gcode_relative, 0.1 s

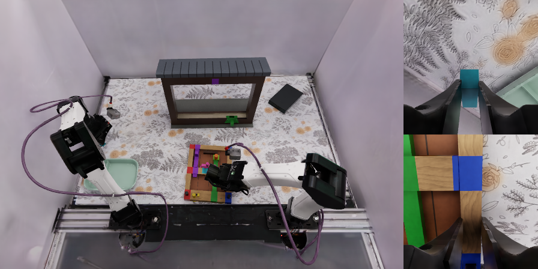R 139 -69 30, 49 -4 -87, -8 -100 0, 20. L 326 486 67, 16 -19 -97, -69 -73 3, 19. Camera -179 23 949, 51 2 -86, 0 -100 -2

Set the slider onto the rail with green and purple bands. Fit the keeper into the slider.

T1 G91 G1 X0.0 Y0.0 Z0.0 A0.0 B0.0 C0.0 S0.1
T2 G91 G1 X-8.1 Y-22.5 Z12.7 A0.0 B1.4 C1.6 S0.0
